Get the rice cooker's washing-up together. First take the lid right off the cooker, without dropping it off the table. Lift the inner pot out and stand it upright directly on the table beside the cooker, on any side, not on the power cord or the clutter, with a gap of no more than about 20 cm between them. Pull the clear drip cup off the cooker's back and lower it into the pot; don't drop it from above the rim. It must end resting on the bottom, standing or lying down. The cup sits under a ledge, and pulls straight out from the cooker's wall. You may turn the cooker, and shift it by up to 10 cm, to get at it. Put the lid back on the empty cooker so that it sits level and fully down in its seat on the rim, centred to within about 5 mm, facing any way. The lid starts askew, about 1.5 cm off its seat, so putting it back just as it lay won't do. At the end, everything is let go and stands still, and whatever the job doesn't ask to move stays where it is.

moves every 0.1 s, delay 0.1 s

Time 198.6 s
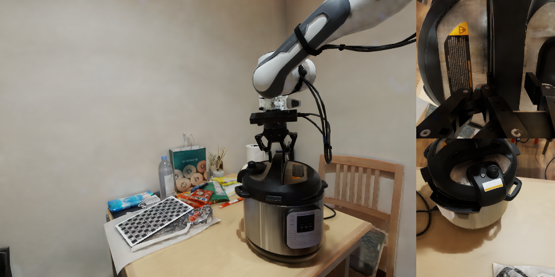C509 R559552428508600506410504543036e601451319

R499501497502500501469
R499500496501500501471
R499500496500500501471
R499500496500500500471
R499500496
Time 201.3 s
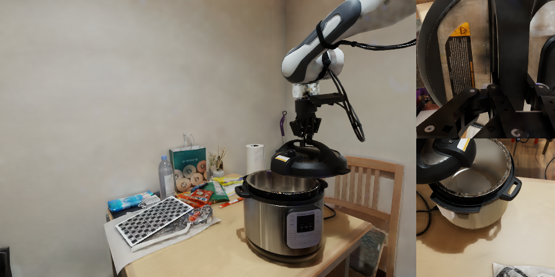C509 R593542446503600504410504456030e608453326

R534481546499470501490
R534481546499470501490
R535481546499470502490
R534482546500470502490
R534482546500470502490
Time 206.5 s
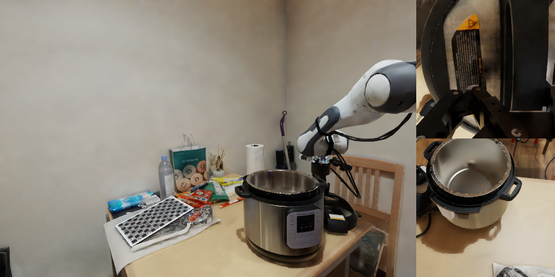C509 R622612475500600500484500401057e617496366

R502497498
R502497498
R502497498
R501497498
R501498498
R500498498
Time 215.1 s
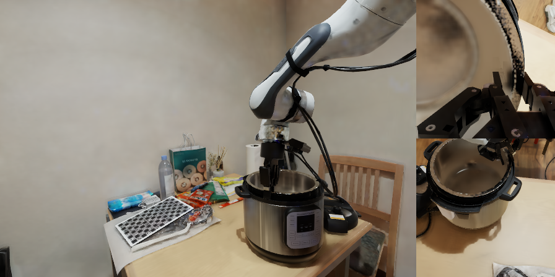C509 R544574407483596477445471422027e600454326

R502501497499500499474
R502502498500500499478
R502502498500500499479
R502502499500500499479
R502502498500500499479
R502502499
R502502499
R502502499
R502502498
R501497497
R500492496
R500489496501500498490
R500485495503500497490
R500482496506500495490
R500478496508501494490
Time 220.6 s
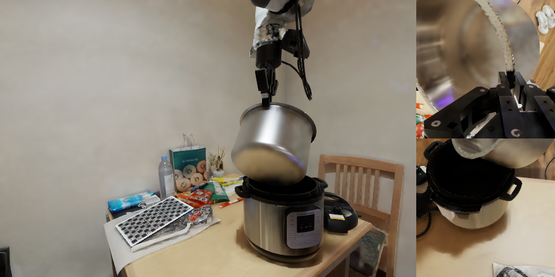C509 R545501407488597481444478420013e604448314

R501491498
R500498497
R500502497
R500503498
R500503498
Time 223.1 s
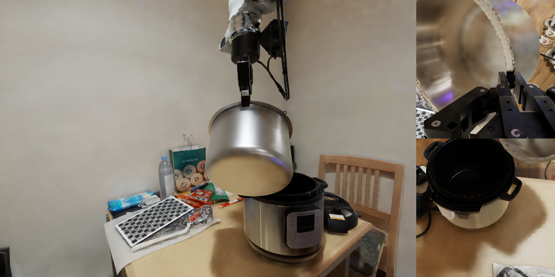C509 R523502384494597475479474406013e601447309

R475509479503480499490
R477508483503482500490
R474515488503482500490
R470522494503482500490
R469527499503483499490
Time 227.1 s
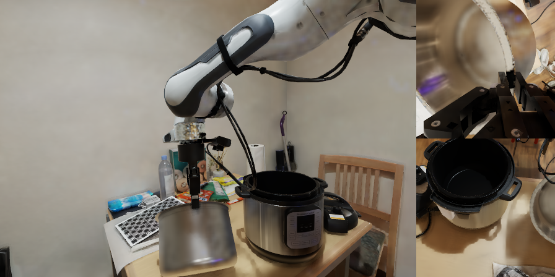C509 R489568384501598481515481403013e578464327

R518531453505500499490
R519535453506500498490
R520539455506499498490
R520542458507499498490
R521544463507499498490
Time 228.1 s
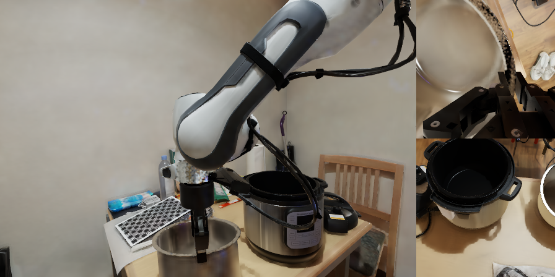C509 R493584357500600493514493401015e582455314

R510521492504499499490
R508520493504499499490
R508520493504499498490
R508518495504499498490
R507516496503499498490
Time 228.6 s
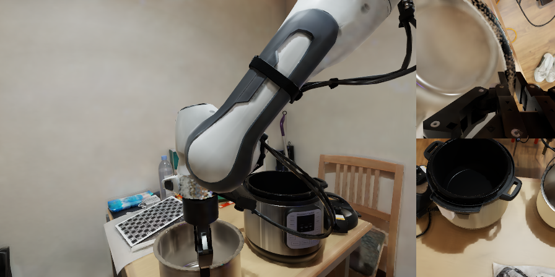C509 R494590353499600496514496401015e582455313

R506516497503499498490
R506516497503499499490
R506517496503499499490
R506518496503499499490
R505516498502499498490
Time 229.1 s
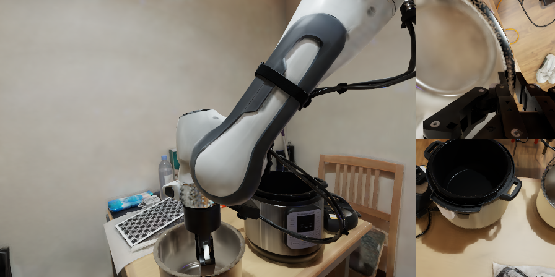C509 R495592351499600498514499401014e581455313

R505514499
R505512501
R505512501501499498526
R505512501501499498526
R505512501501499498526
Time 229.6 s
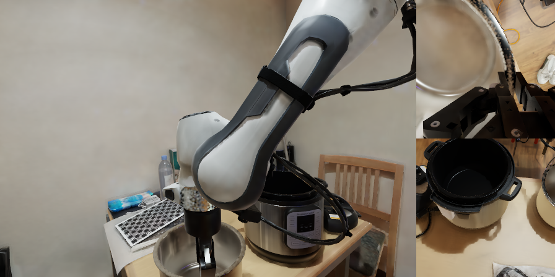C509 R495593350499600499514499401024e581455313

R503511501501499498516
R500509500501499499506
R498506499
R497502499
R497500500
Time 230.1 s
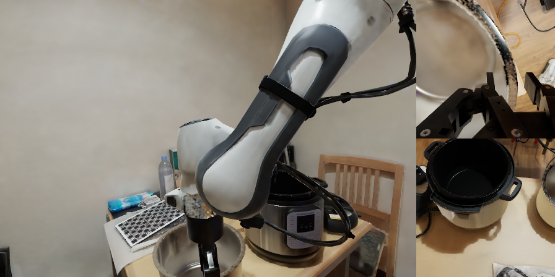C509 R497596350501600500515500401041e580456313

R498498501
R498498502
R499498502
R499498502
R499498501
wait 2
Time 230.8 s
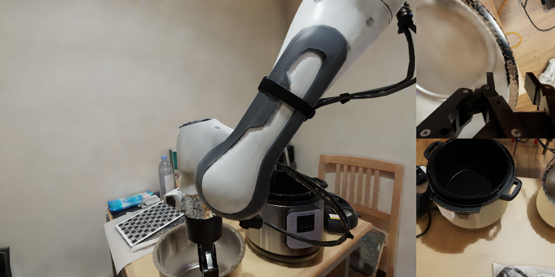C509 R496596351500600500515500401041e580456313

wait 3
R501489499
R501479499
R503463503
R505449506
R512448524499500500508
R518453542498499500508
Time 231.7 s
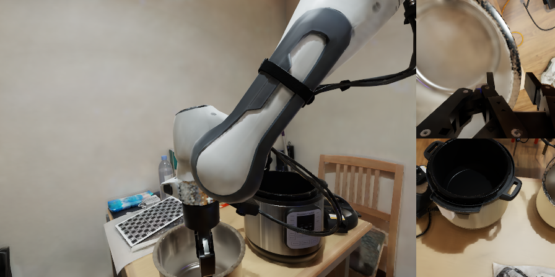C509 R495588353500600502515502401042e582454312

R524464559498499500514
R526474570497498500509
R524480573497498500515
R522483572496498500509
R518485572496498500514
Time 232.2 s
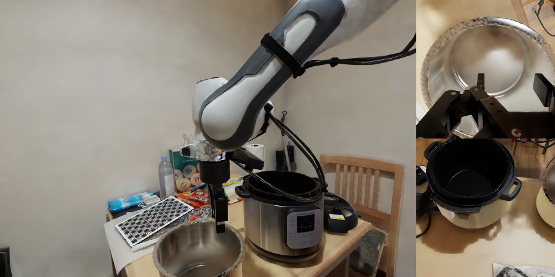C509 R505574380501600504515504401067e588453314

R515487572496498500508
R513488573496498500514
R512488574496497501508
R511493570495497501511
R509498565495498501505
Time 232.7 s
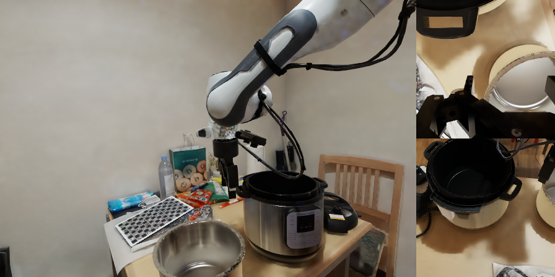C509 R514567406502600504515504401084e588456322

R504507550495498501500
R500514537496498502500
R495514519496498502500
R493511507496498502500
R493506501496498502500
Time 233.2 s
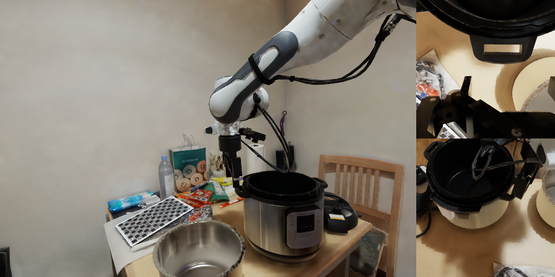C509 R518569423502600503515503401088e586462331

R494502498496498502500
R495501497497498502500
R496501496497498502500
R497502497497499501500
R498502498
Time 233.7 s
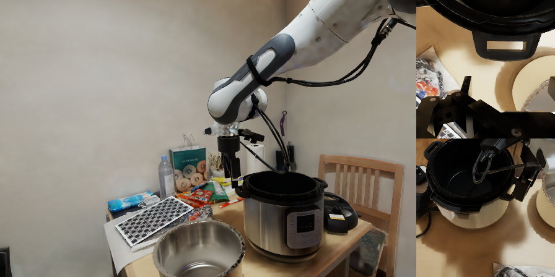C509 R517569423501600502517501401088e586463332

R499502500
hold
hold
hold
hold
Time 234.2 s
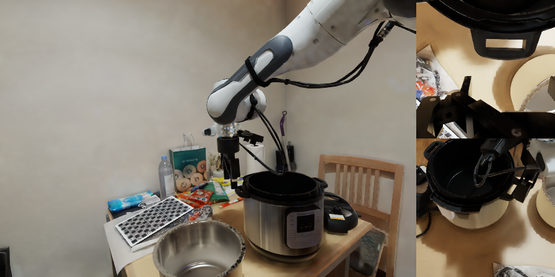C509 R516570423501600500517500401088e585464333

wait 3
R502509501500501500500
R504518504500503500500
R506529504
R508536505
R512531506
R517523505502502501500
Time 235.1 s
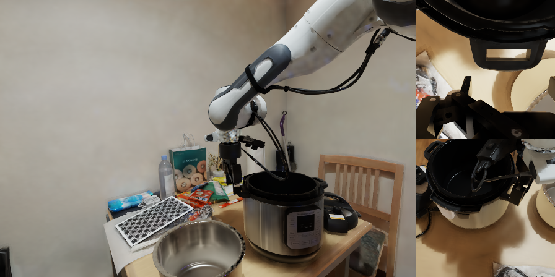C509 R519578424502600498515497401088e585466336

R521513505503501501500
R523506504503500502500
R518502502503500502500
R513500499503500501500
R508497497503500501460
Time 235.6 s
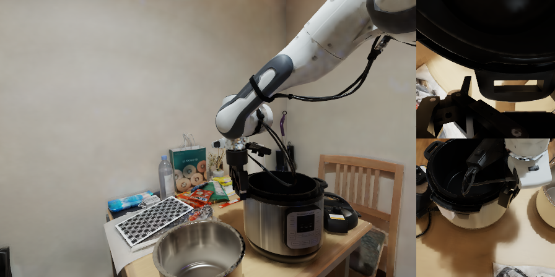C509 R524582426501600497514497401088e586467337

R506496497503500501460
R506496499504499501460
R506497501504500501460
R506497500504500501460
R506497500503500500460
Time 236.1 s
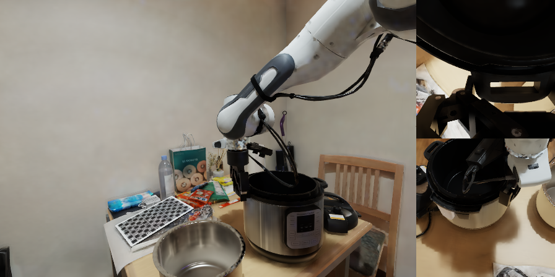C509 R524582425500600498514498401082e586466337

R506497500
R506497500
R507497500
R507497500
R506494495500496499490
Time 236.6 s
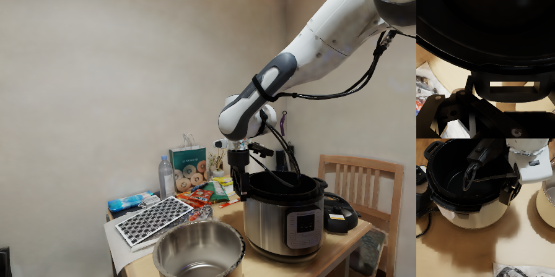C509 R524582425499600500515500401082e587465336

R506490491500493498490
R506490485500490498490
R505491481499488498490
R505492475499485498490
R504494470499483498490
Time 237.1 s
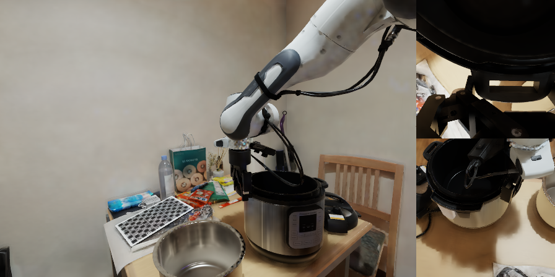C509 R525581423499600501520502402082e588463334

R504494467499481498490
R503493465499481498490
R504492465499481498490
R504490467499481498490
R504490467499481498490
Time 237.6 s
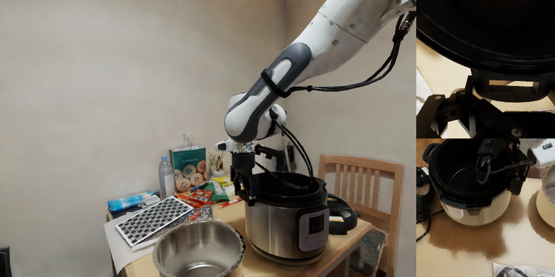C509 R527582414499600501537502407082e590459329

R505490467499481499490
R505491468499482499490
R506491468499482499490
R507490469499482499490
R508490469499482499490
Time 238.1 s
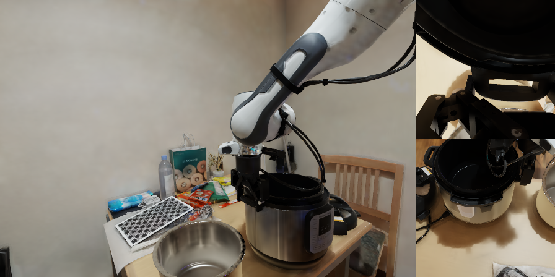C509 R529581404499600501555502417082e593455323

R509490469499482499490
R510490470499483499490
R511490471499483499490
R511491472499483499490
R511491474499484499490
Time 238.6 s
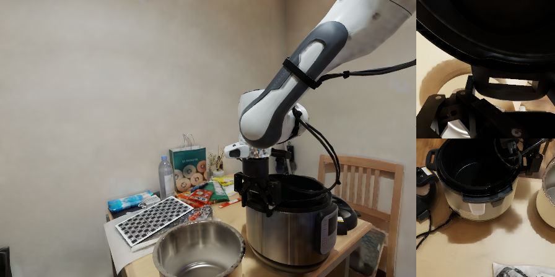C509 R533581396500600501569501428081e596451317

R510491477498486500490
R509491480498488500490
R505491486498491500490
R504491489499493500490
R504491491499493500490
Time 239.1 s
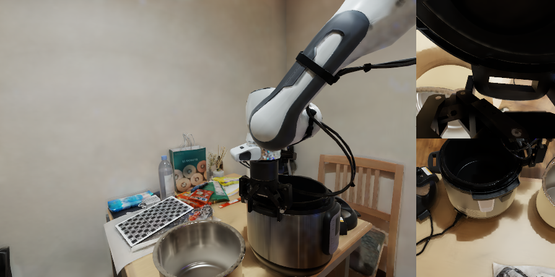C509 R537581389500600501579501438081e598449312

R504491491499493500490
R504491491499493500490
R504491491499493500490
R503491494499495500490
R501491496498496500490
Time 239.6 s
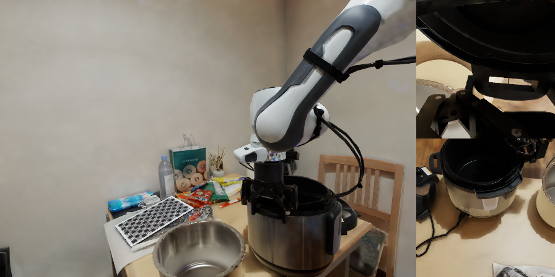C509 R539581386500600501583501444081e600448310

R499491498
R498491500
R497491501
R497491501
R497491501
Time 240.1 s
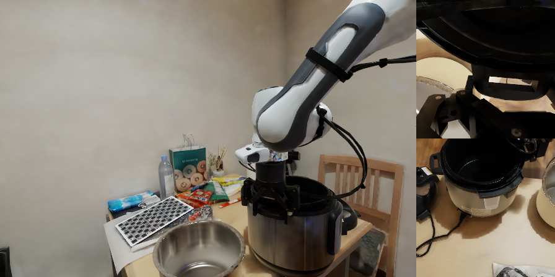C509 R540581385500600501584501445081e600448309

R497491501
R497491501
R496492501
R495493501
R494494500
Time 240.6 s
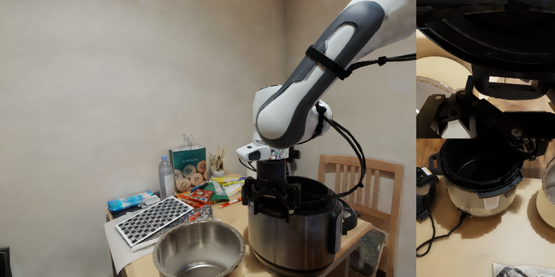C509 R540580385500600499584500446081e601447309

R494495500
R493496499
R493497499
R493497499
R493497499
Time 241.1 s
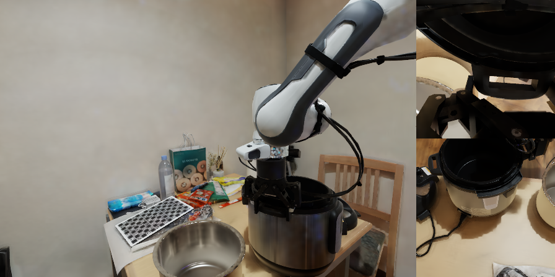C509 R541580385500600499584499446081e601447309

R493497499
R493497499
R493497500
R496498500
R500500500500500500490
R500500500500500500514
R499500500500500500507
R499500500500500500507
R502503500
R507515498
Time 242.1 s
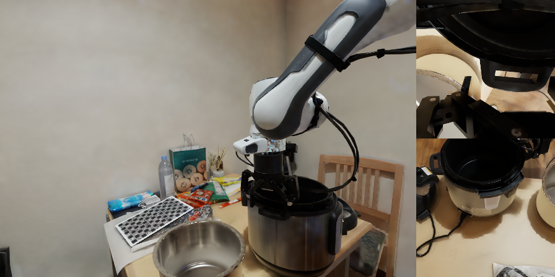C509 R538575386500600500585500447088e601447307

R510524498498502499500
R510526498498502499500
R507523500
R502515504
R499507504
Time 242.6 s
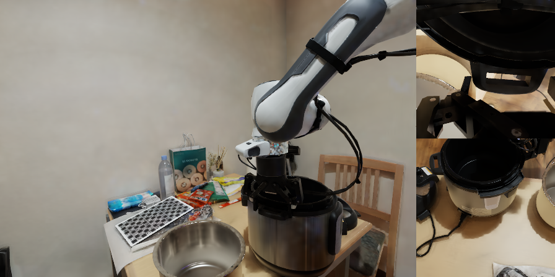C509 R541579385501600498584498446088e601447307

R498501504
R494489497
R491479491
R488465486
R487452483
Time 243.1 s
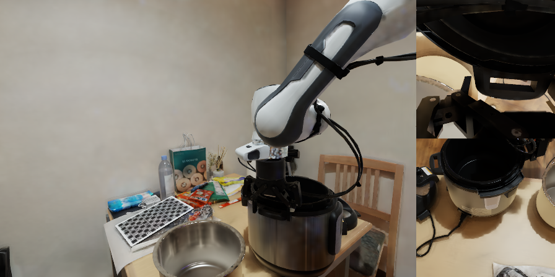C509 R540579385500600499584499447088e601447308

R490450494500508498500
R492453506499515497500
R494467519499522497500
R495480529499525495500
R497490536499527494500
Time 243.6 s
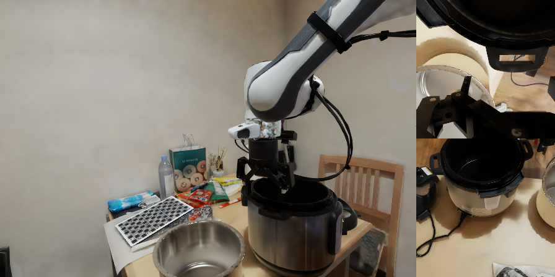C509 R535566386500600501577501436088e603446304

R497496540499527493500
R495499543498528494500
R494499544498528494500
R493499544499528494500
R493498544499528493500
